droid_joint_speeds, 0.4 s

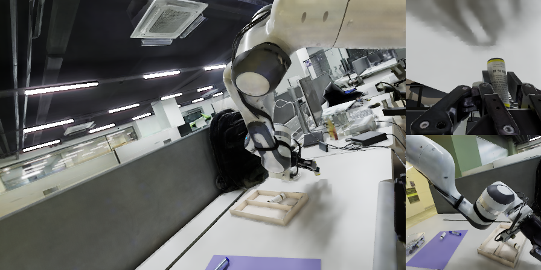R joints 17 59 -46 -110 -8 145 108, 460 -403 59, -36 -61 -71, 87 -49 -2, 23. Camera 128 487 425, 70 -71 -5, -67 -64 -39

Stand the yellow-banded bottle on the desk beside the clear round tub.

[-0.03, 0.08, 0.04, 0.04, 0.02, 0.04, 0.02, 1.00]
